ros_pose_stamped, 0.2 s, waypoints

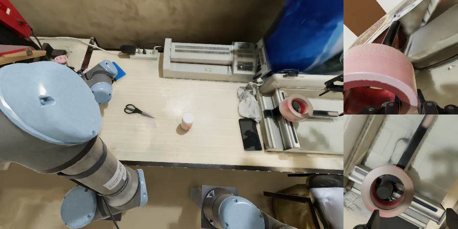R 391 -596 260, 1 1 -100, -85 -52 -2, 88. L 366 510 138, -44 82 -36, 79 15 -60, 25. Camera 101 -28 766, 38 2 -92, 7 -100 1
right_pose: {position: {x: 0.3906, y: -0.5957, z: 0.2600}, orientation: {x: -0.872, y: 0.490, z: -0.005, w: 0.006}}
right_gripper: {position: 0.0875}
left_pose: {position: {x: 0.3661, y: 0.5099, z: 0.1381}, orientation: {x: -0.642, y: -0.518, z: -0.109, w: 0.555}}
left_gripper: {position: 0.0250}

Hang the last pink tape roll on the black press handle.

right_pose: {position: {x: 0.3907, y: -0.5956, z: 0.2602}, orientation: {x: -0.872, y: 0.490, z: -0.005, w: 0.007}}
right_gripper: {position: 0.0874}
left_pose: {position: {x: 0.3670, y: 0.5292, z: 0.1371}, orientation: {x: -0.638, y: -0.522, z: -0.104, w: 0.556}}
left_gripper: {position: 0.0000}
